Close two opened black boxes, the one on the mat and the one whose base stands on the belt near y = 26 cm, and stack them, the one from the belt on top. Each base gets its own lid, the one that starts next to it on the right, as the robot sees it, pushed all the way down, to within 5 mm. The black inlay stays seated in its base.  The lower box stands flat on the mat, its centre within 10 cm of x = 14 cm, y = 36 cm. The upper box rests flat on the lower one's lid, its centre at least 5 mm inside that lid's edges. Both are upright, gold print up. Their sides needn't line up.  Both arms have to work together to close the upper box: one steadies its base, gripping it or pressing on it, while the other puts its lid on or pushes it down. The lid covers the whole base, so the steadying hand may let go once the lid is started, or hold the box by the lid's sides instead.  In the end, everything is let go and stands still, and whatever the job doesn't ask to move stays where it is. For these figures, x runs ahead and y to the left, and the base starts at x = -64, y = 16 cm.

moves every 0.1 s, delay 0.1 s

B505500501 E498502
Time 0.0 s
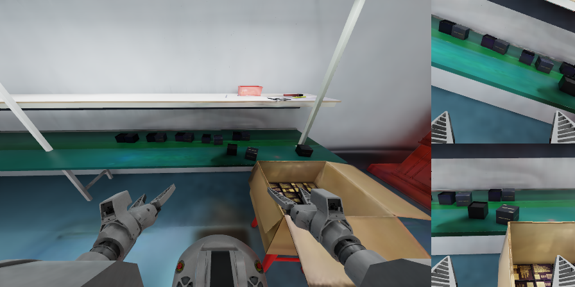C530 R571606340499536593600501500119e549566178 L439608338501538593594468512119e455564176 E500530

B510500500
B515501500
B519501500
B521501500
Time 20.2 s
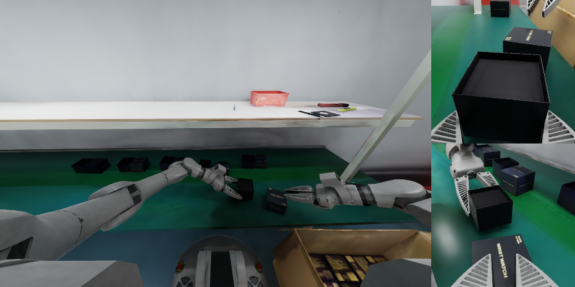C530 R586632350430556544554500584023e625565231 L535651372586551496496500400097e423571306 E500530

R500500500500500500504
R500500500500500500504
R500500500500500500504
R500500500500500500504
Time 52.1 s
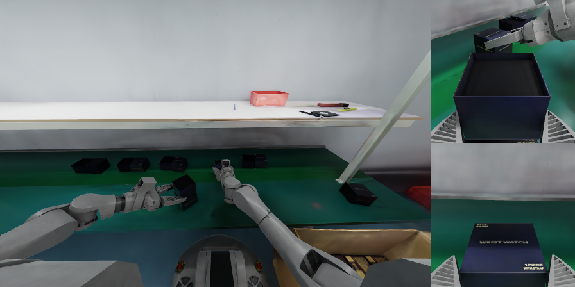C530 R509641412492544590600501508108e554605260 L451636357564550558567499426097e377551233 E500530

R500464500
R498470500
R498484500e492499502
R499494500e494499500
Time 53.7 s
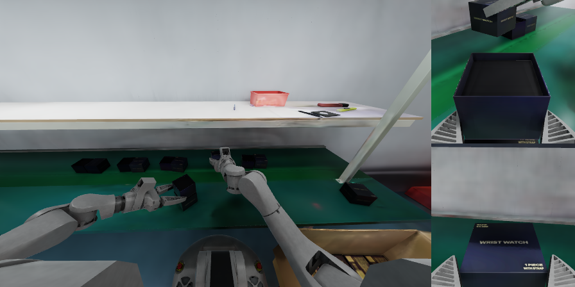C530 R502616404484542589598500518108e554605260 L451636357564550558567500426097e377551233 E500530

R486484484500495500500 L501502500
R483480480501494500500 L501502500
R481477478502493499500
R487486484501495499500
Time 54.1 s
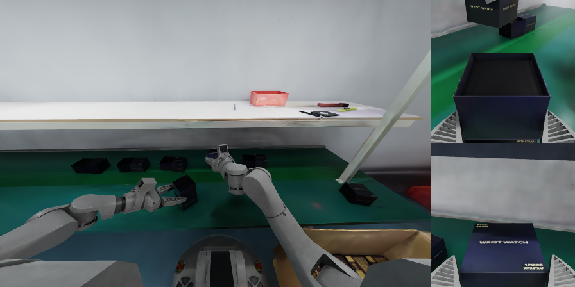C530 R497609398478541589597500525108e555605259 L451637356564550558567499426097e377551233 E500530

R486489482501494500500 L500501501
R480489476501492500500 L500502500
R475489472501491499500
R483493481500494499500 L500501500
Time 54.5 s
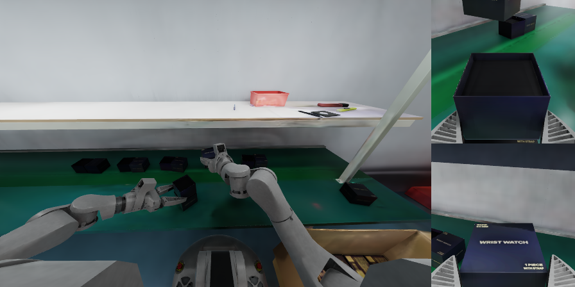C530 R489602389469539587594498535108e557606257 L451637357564550558567500426097e377551233 E500530

R483497480501493500500 L500502500
R477498474501491500500 L500502501
R475499470501490499500 L500502501501500499500
R483500479501493499500e515500500
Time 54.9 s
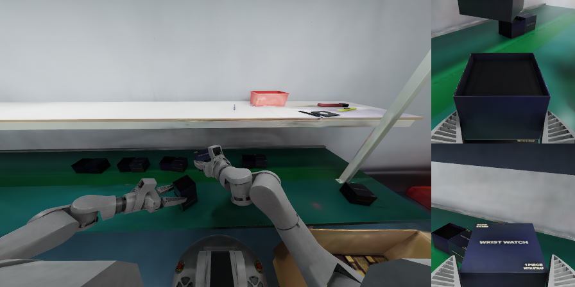C530 R482601381461538584590497543108e560606256 L451637357564550558567499426097e377551233 E500530

R483502479501493499500e518500500
R480499476502492499500 L500500500
R476498472502491500500 L500501499
R483499481501494500500 L500502499
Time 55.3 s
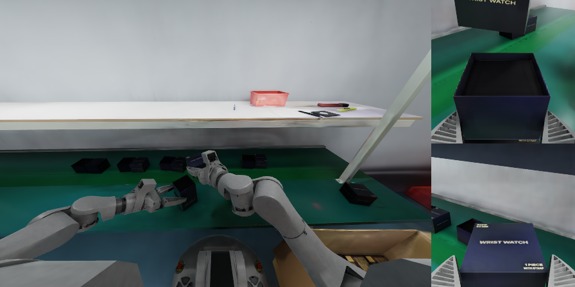C530 R474601371452537580585495553108e566606254 L451638357564549559567500426097e378552233 E500530

R484500481502494500500 L501502499
R481501478502492499500e516498501
R482501478502492499500 L500501501
R485499483501494500500
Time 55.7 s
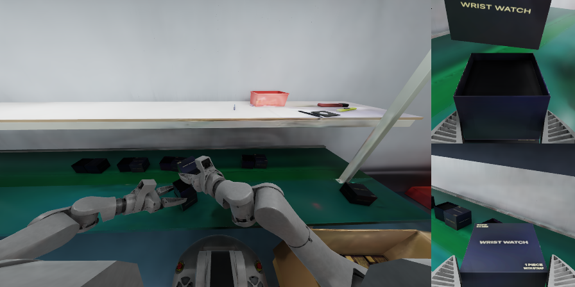C530 R466602362445536575579494561108e570606253 L451638357565549558567499426097e378552233 E500530

R491499490501497500500
R493501493501498500500 L500501500
R493503493
R493504493501498500500 L500502500
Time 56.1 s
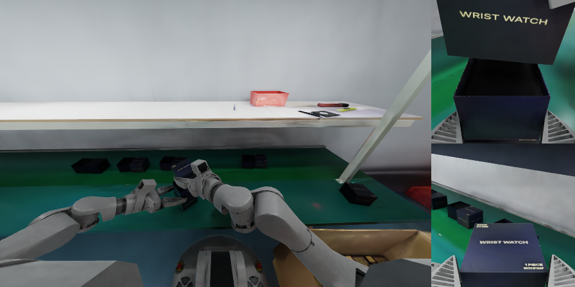C530 R462602357441536573576493565108e573606253 L451638357565549558567500426097e378553234 E500530

R495505495e508498501
R497505496500498500500
R497503497
R496503496
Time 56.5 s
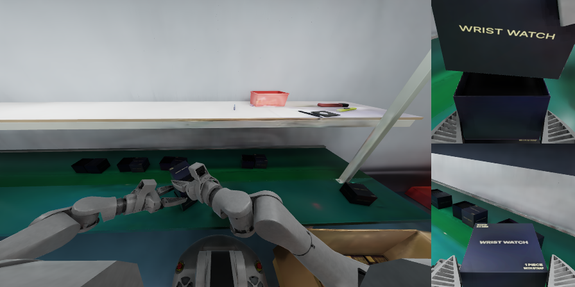C530 R460604355440535571574493566108e575605253 L451638357565549559567500426097e378553234 E500530

R496503496500499500500
R497502497
R498502498
hold
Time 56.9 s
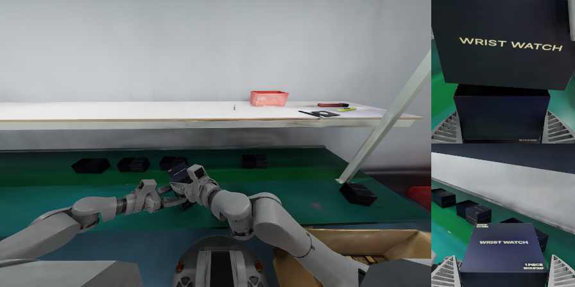C530 R459605353439535571574493567108e575605253 L451638357565549559567500426097e378553234 E500530

hold
hold
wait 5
R502505502501499500500
R504510503
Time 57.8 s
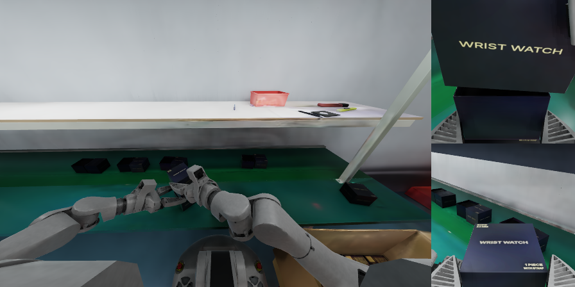C530 R459605353439535571574493567108e576605253 L451638357565549559567500426097e378553234 E500530

R503512501
R500511499
R499507500
R500503503
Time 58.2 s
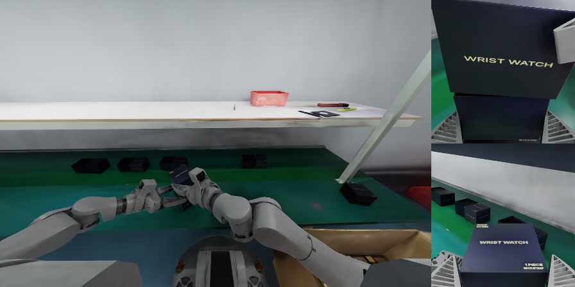C530 R460609355438535571573492567108e579604252 L451638357565549559567500426097e378553234 E500530

R500501504
R500499506
R500500504
R501500503
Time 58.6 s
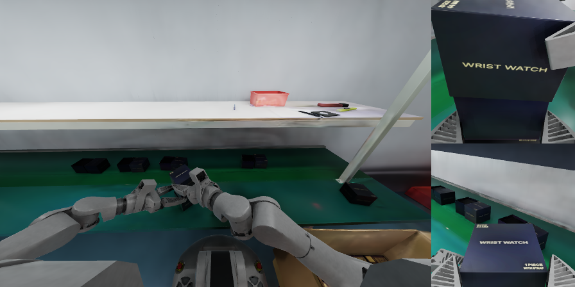C530 R459610356438535570573492568108e579604253 L451638357565549559567500426097e378553234 E500530

R501501502
R501503502
R501505502499500500500
R501507502
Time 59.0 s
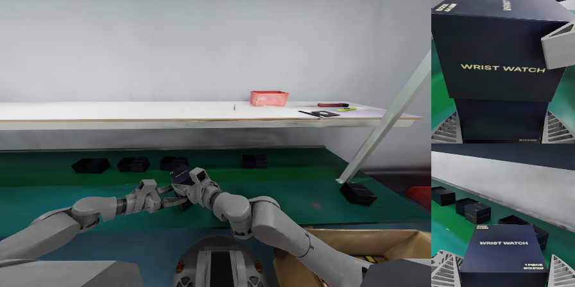C530 R459610356438535570573493568108e579604253 L451638357565549559567500426097e378553234 E500530

R501507501497500500500
R501507501497500500500
R501505500
R501503500
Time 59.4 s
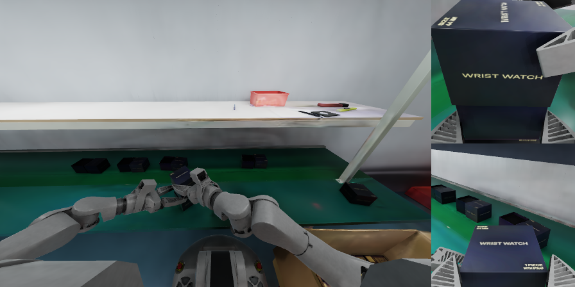C530 R459612356438536569573495568108e579604253 L451638357565549559567500426097e378553234 E500530

R501502500
R501502500
R501502500
R501502500
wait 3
R500503500498500500500
R500504501496501501500
R500505502495501501500
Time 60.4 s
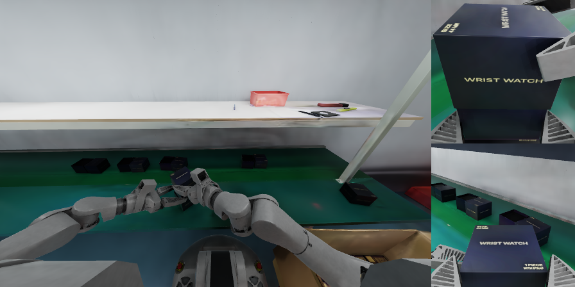C530 R460613356438538568573496568108e578604253 L451638357565549559567500426097e378553234 E500530

R499505502495500500500
R499504501497500500500 L500501499500500500524
R499502501 L500501499500500500524
L500499500500500499515
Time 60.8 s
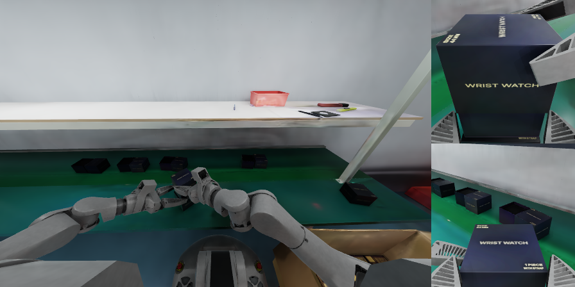C530 R460616357438542567573500568108e576605254 L451639357565549558567500426111e378553234 E500530

R498499500
R498506499 L491497492
R498512499 L482494483
R498516498 L475497476
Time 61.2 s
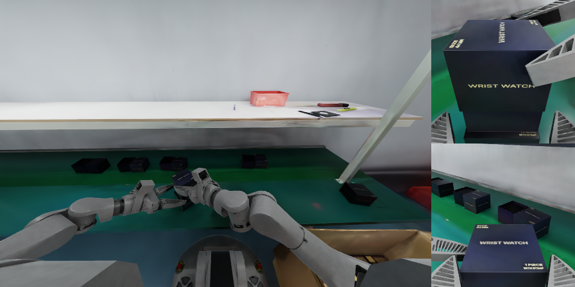C530 R460618358439542567574500568108e576605253 L449637355565548559567500426119e378552232 E500530

R498513498 L477500474
R498510498 L481501478
R497506498 L487501484
R497505498 L490495489
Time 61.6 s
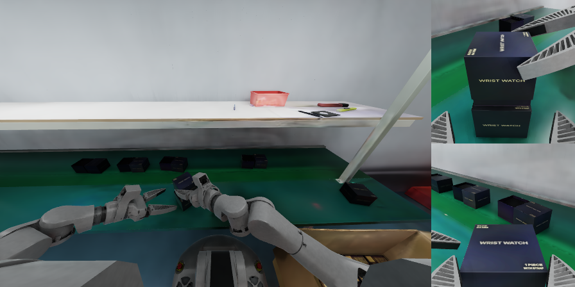C530 R460624358439542567574500567108e578605252 L440636347565549558567499426119e378549223 E500530

R497504498 L492491492
R498504498 L496491493
R497502498 L497493494
R497501498 L498494495
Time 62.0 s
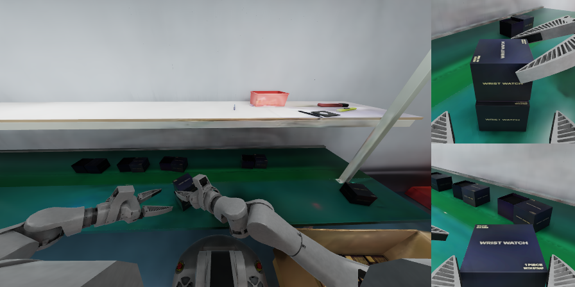C530 R460626358439542567574500567108e579605251 L437633345565549559567500426119e378547220 E500530

R497501498 L498495496
R497501498 L499495496
R497501498 L498495497
R497500498 L499495497
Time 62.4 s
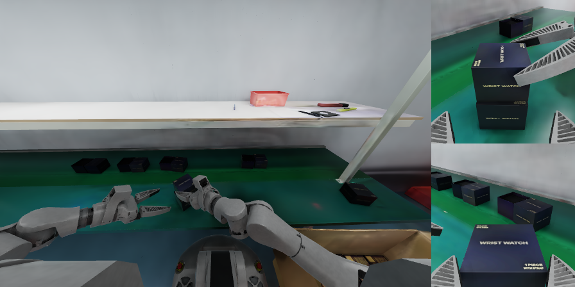C530 R460627358439542567574500567108e579605251 L436632343565549559567500426119e379546218 E500530

R498500497 L499495497
R498500497 L500496498
R498500497 L501498499
R497500498 L501498500
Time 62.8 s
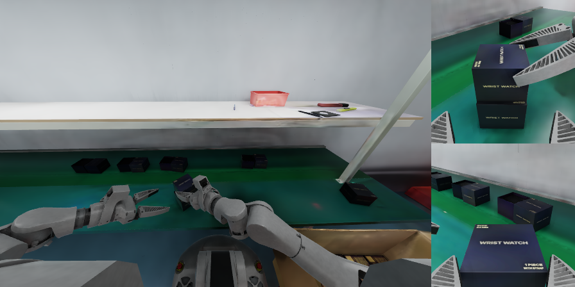C530 R460627358439542567574500567108e579605251 L435631342565549558567500426119e379545217 E500530

R497500498 L501498500
R498500498 L501498500
R498500498 L501498500
R498500498
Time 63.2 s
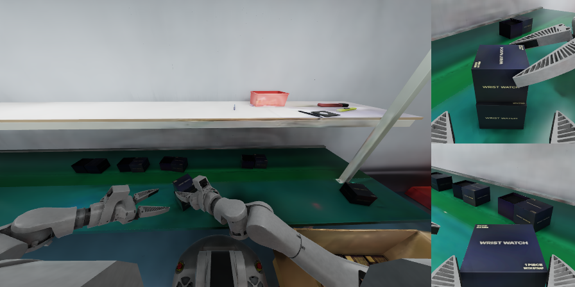C530 R460627358438541567574500568108e579605251 L435630342565549558567499426119e379545217 E500530

hold
hold
R500500500499500500514
R500500500499500500513
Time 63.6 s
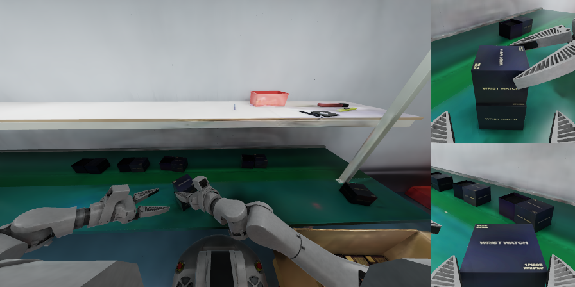C530 R460627357438541567574500568109e579605251 L435630342565549558567499426119e379545217 E500530

R500500500500500500509
R501498502
R501498502
R501498501
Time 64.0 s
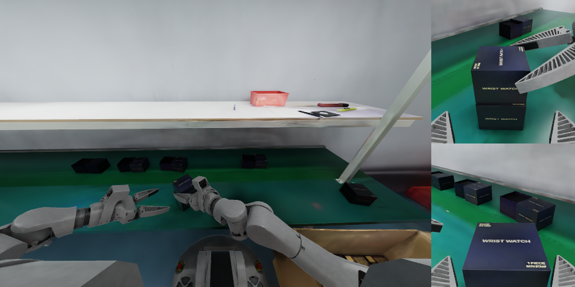C530 R459628357438542566573501568119e579604250 L435630342565549558567499426119e379545217 E500530

R506493496
R511488490
R513478486502500503500
R513469485505500505500
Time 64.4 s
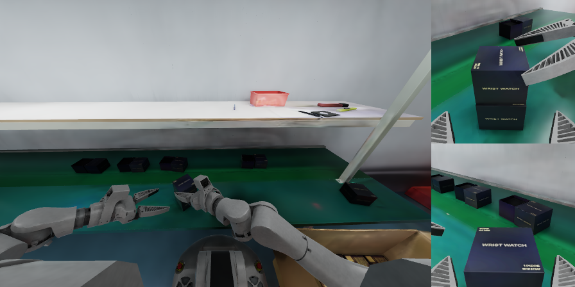C530 R462623355438540567573500568119e582604249 L435630342565549558567499426119e379545217 E500530

R510468487506500506500
R508471491507500506500
R505484495504500504500
R502496498
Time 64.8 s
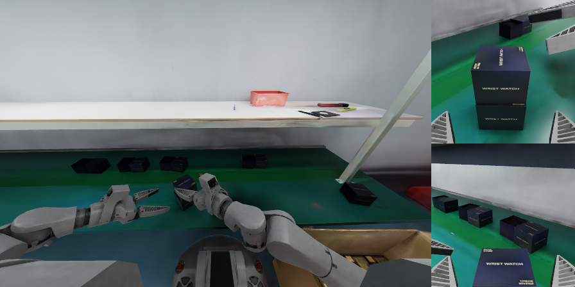C530 R465611351435529570573501568119e589602244 L435630342565549558567499426119e379545217 E500530

hold
hold
hold
hold
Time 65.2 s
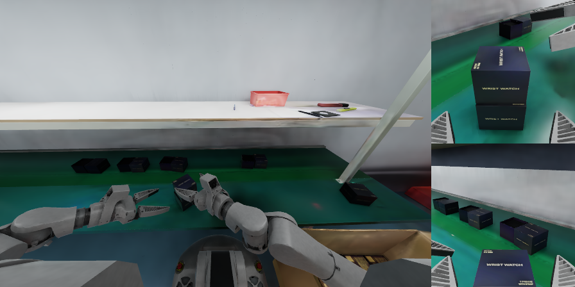C530 R466610351435529570573501568119e590601243 L435630342565549558567499426119e379545217 E500530

hold
hold
hold
hold
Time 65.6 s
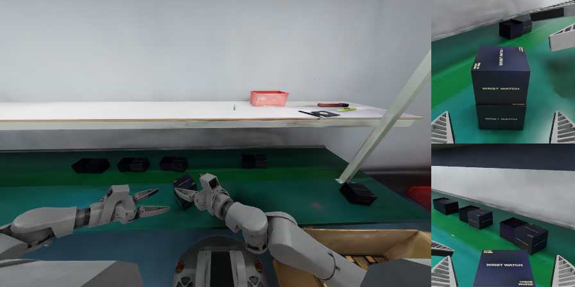C530 R466610351435529570573501568119e590601243 L435630342565549558567499426119e379545217 E500530

hold
hold
hold
hold
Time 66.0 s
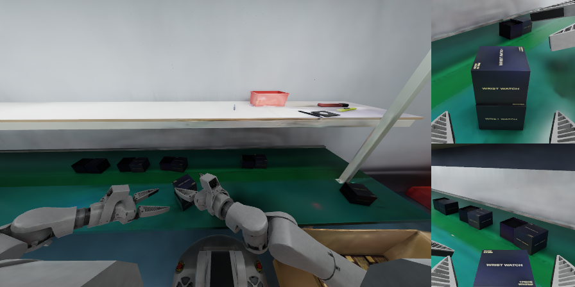C530 R466610351435529570573501568119e590601243 L435630342565549558567499426119e379545217 E500530

done
